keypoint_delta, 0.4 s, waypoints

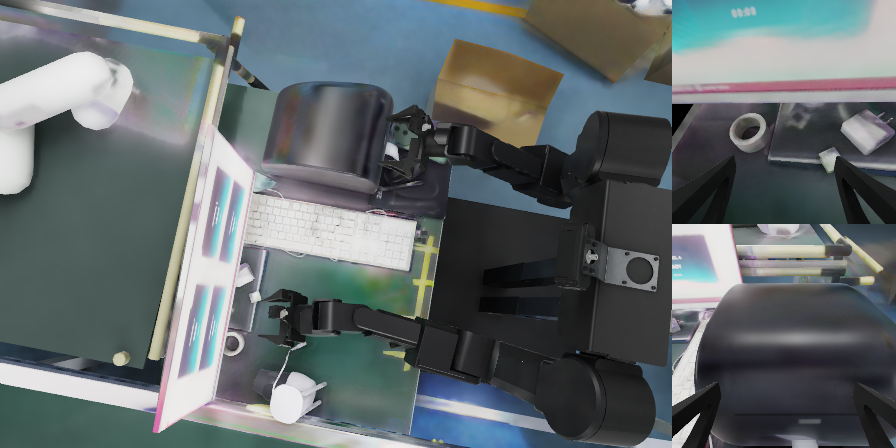R 119 1057 343, -91 38 17, 19 2 98, 99. L -153 1161 -41, -89 45 -3, 5 15 99, 75. Camera 1260, 1 99 15, 100 -1 0

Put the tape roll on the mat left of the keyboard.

L451492491496508479530528469
